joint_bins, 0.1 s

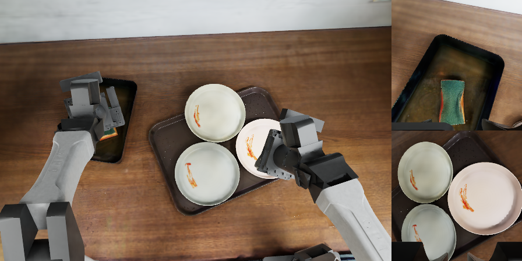R joints 14 68 52 -45 -2 33, 246 -158 147, 47 15 -87, -25 -92 -30, 29. L joints -2 99 65 -18 -8 -11, 415 253 102, 61 13 -78, 22 -98 1, 74. Camera 50 33 926, 36 -4 -93, -7 -100 1

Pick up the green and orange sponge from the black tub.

128 127 127 129 127 129 97 128 129 128 130 128 128 255
